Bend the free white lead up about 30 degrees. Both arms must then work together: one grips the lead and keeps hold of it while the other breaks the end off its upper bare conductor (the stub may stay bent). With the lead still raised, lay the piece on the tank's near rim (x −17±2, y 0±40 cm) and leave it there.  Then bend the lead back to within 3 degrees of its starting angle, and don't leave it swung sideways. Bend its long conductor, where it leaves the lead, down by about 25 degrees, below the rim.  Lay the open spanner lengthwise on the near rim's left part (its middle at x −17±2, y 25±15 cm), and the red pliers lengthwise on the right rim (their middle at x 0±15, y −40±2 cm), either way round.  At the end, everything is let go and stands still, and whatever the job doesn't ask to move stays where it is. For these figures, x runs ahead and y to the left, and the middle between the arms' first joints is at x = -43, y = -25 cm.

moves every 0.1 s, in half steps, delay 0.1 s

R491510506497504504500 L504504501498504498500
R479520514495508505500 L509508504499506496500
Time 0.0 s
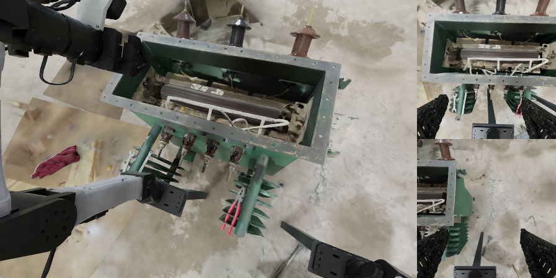C571 R603575261513587548595504468094 L444580320509592539595504469094

R462536525490518510493 L519516506495512493494
R452550533485526513493 L529524508494520489494
R458550534485532513495 L532526511493522486500
R462554535485538513494 L536526514493524484495
R462554535485542513494 L536524516495524485500
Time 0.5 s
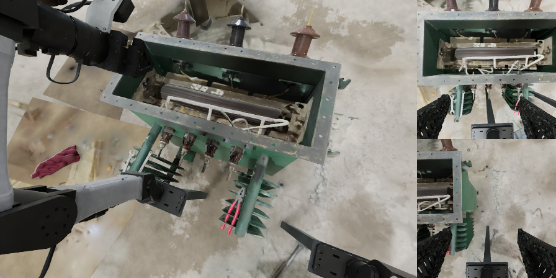C571 R593582267509591540593507463086 L446583321514593535593500463088

R458554536487542514500 L536524514495524485500
R455556540487542514494 L536526512495526483495
R455556540485542513494 L538526512493526482495
R455554538485540511500 L538526512493526482500
R453556539485540511494 L538524512494526480495
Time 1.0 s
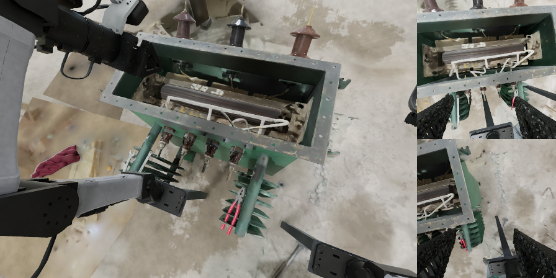C571 R581592275506596527583510446077 L451588323525593528587491452080

R451552539487542512494 L539526510494526480495
R451548539487540512500 L537524510494526480500
R449548540487540514494 L539524510494526480495
R444544543489538514494 L539524510494526480496
R442538545491538514500 L537524508494526480500
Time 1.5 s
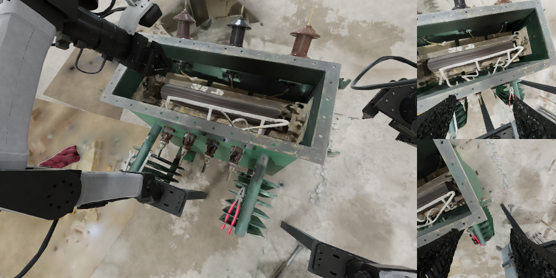C571 R571605282504599513570507429067 L457592325535591520579482441072

R436540544488536518494 L540526506492526480495
R432542543488536520494 L540526504492526480495
R432544541486536519500 L540526504492526480500
R429546538485536521494 L540524502492526480495
R427546538483536521494 L540524502490526480495
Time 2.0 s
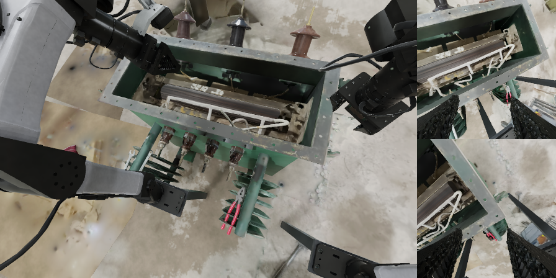C571 R561615291498600505555505416059 L462597328544589512569474433066

R429544536483534521500 L540522502490526480500
R427546536483534521494 L542520503492526478495
R426548534481536521494 L545516501492528478495
R426548532479534520500 L545510499495528476500
R424548531479534522494 L547510502495528476495
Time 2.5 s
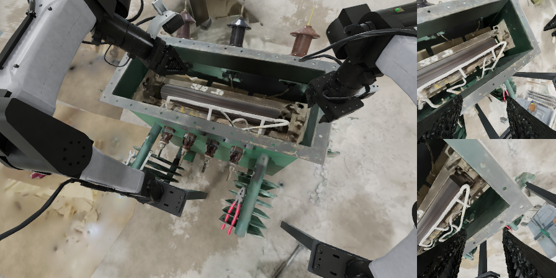C571 R549625300489599498538502407049 L466604330551586500558465427058

R424550529477534522494 L546506504495528476495
R427548526477534522500 L546502504495526476500
R428554520477532520500 L545504501493526476495
R428560512478528518500 L544506495491526476495
R432558510478526516500 L542504493488526477500
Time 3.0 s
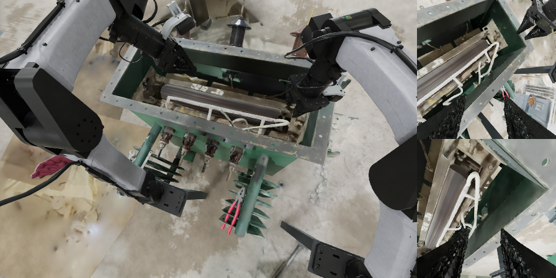C571 R538636309478597493521497402044 L472609333558581491544460420050

R439566508485518513500 L543504491486526477495
R444574503487514512500 L543504489484526478495
R452576496490510508500 L542504486484524478500
R454590486489508506500 L540504484482524478495
R455602482487506505500 L538504483482524478495
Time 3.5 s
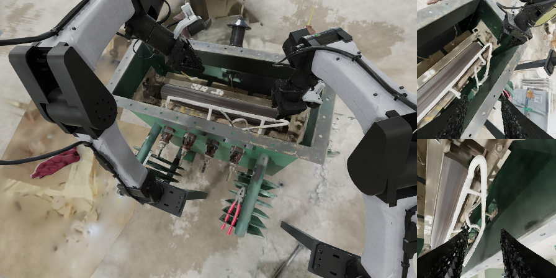C571 R529648312473596492513496401044 L478614336561576480529455416044

R459598481487504505500 L536502483482522478500
R463590482489504504500 L533498480484518480500
R468578479489504504500 L527492477483514484500
R472566478489504504500 L523486478484512487500
R478550479489504504500 L519484479484508487500
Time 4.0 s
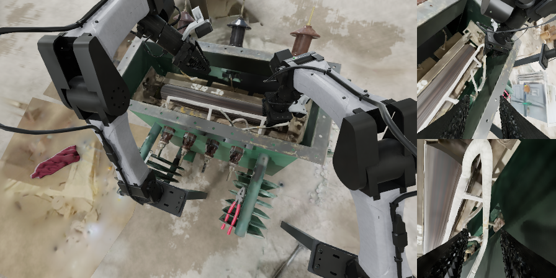C571 R524662312472596491512495401044 L482617337563572472517451414040

R481546476489504504500 L515486477484504488500
R483544472487504503500 L513486476484502490500
R482546470487502503500 L513486478484502490500
R482544468485502503500 L513486478483502492500
R483544466485502503500 L510488480485502493500
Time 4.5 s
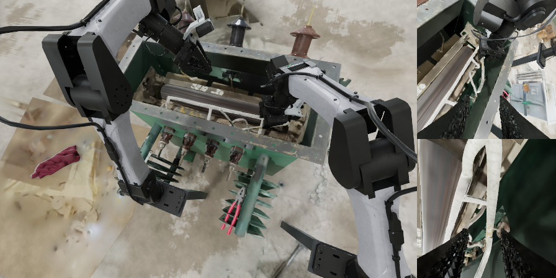C571 R522667312472596493512497401044 L483617337565570469513450414040

R487536467485502503500 L507492485489500496500
R487536467485502501500 L502494488492500498500
R486536469485502501500 L500496492
R487538467484502501500 L497498493
R489536465484502501500 L497500495
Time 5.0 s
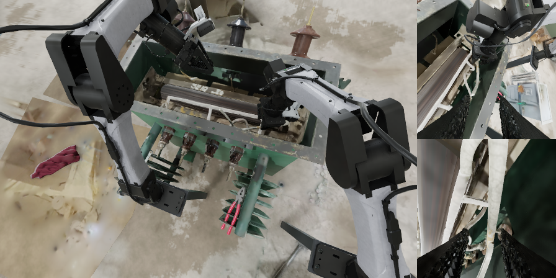C571 R521670312471596494512497401044 L484616335567567466511446417040

R493530466484502501500 L497500495
R494524468485504501500 L497500495
R494522468485502501500 L497500495
R494522468485502501500 L497500495
R494518470485502501500 L497500495
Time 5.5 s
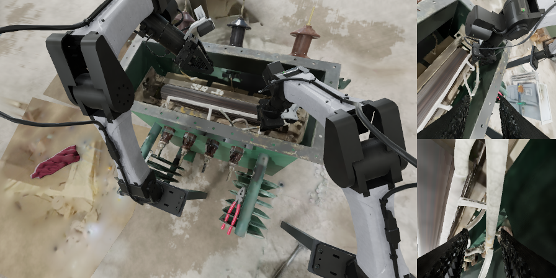C571 R520672312472596493512496401044 L484616335567566466511446417040

R494518470485502501500 L497500493
R496516473487502501500 L497500493
R498508479490502500500 L497500493
R501500486494500501500 L497500493
R501496494 L497500493
